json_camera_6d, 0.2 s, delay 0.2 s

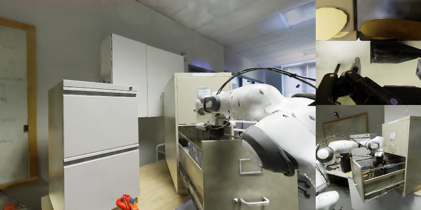R 309 277 817, -5 100 -3, -5 3 100, 84. Camera 555, -3 -100 2
{"arm": {"position": [0.309, 0.277, 0.817], "rotation": [-0.998, -0.049, -0.048, -0.049, 0.031, 0.998], "gripper": 0.084}}

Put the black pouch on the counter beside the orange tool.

{"arm": {"position": [0.312, 0.333, 0.819], "rotation": [-0.999, -0.023, -0.039, -0.039, 0.041, 0.998], "gripper": 0.084}}
